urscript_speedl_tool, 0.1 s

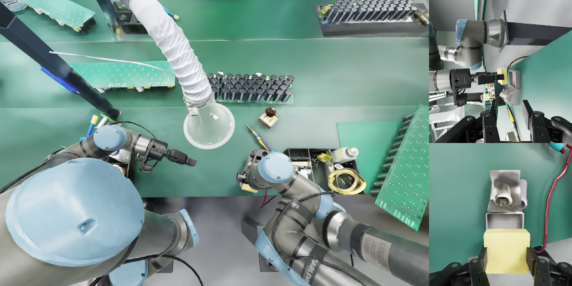R 149 732 84, 0 100 0, 97 0 -25, 57. L -90 677 156, 91 31 -29, -30 95 9, 40. Camera 807, 0 94 34, 100 0 0

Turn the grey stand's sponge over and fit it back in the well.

speedl(in_tool([0.037, -0.001, 0.042, 0.00, -0.23, -0.06]), a=5) # right
rq_move(88) # right
speedl(in_tool([0.000, 0.000, 0.000, 0.00, 0.00, 0.00]), a=5) # left
rq_move(138) # left
